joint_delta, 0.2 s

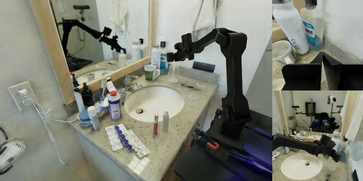R joints -41 116 82 2 -1 0, 438 -373 176, 65 -55 -52, -64 -76 0, 0. Camera 44 577 509, 54 -67 -51, -79 -62 -2

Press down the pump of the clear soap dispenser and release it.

R500504515463500500500
